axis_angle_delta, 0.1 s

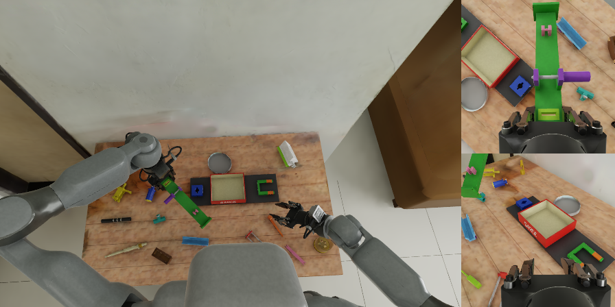R 349 -201 158, 42 58 -70, 81 -58 0, 47. L 436 195 233, -2 -10 -99, -70 71 -6, 40. Camera 48 -18 1272, 44 -2 -90, -4 -100 0

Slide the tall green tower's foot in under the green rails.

right position: 0.0 0.0 0.0; rotation: 0.54 -0.77 -0.33 0.1
left position: 0.9 0.3 0.4; rotation: 0.46 -0.55 -0.70 5.0; gripper: 0.0
